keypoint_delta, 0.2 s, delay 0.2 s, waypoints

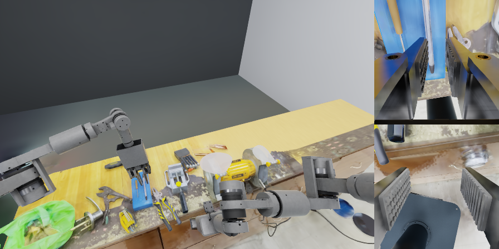R 63 661 273, -9 90 42, 98 0 21, 47. L -187 674 439, 15 98 -14, 96 -11 25, 16. Base. Camera 761, 0 64 77, 100 0 0

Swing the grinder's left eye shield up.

R499500500498501499507500500 L549444446545478566563487603 B500500500
